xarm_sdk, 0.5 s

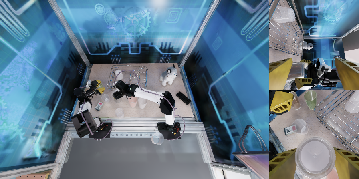R 252 146 173, 34 53 -78, 73 -67 -14, 66. L 294 278 238, 66 -75 0, 0 0 100, 92. Camera -170 -1 953, 51 0 -86, 0 -100 0
right.set_servo_cartesian([251.8, 146.3, 172.8, -170.0, -38.0, 41.3])
right.set_gripper_position(600)
left.set_servo_cartesian([294.2, 277.6, 238.2, 90.1, 0.3, 41.2])
left.set_gripper_position(842)

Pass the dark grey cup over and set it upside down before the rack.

right.set_servo_cartesian([251.6, 134.7, 158.6, -179.6, -34.0, 47.5])
right.set_gripper_position(229)
left.set_servo_cartesian([294.2, 277.5, 238.2, 90.1, 0.3, 41.3])
left.set_gripper_position(850)
